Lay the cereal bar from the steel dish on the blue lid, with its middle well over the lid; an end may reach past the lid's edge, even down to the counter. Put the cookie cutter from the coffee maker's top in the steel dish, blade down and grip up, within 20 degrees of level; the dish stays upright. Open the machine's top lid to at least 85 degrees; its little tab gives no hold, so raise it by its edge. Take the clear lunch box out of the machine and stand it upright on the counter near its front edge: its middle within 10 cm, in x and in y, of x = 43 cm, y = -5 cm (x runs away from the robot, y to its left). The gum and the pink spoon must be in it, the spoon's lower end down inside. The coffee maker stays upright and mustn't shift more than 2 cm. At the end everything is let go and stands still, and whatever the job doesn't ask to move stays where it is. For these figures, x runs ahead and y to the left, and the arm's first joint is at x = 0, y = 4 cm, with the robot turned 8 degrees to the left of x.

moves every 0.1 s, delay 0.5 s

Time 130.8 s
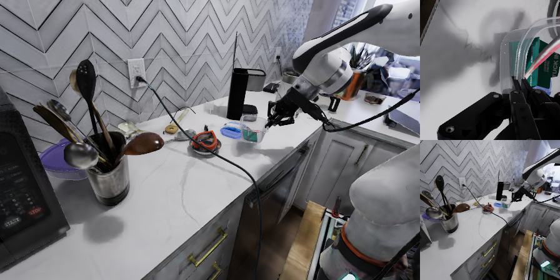C531 R566591432451587507416450523006e618488319

R496519504501503501494
R496513508501502502494
R496510511
R497506513502502502530
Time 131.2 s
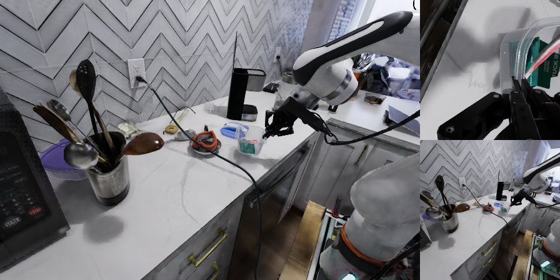C531 R562596417452588506415452522006e622491308

R497503514502502501530
R498501513501502501528
R498500512501501501519
R498499512501501501510
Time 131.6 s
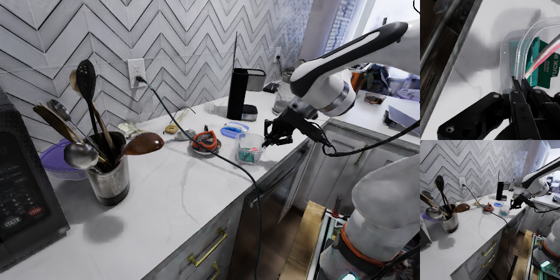C531 R561602414453588507415452523006e622491308

R498499512
R498499511
R498499509
R498498507
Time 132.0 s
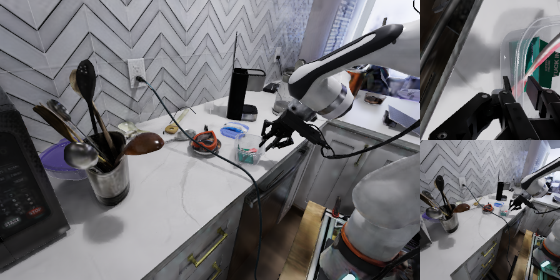C531 R561604414453588508415452523030e622490310

R498499505
R499499502
hold
hold
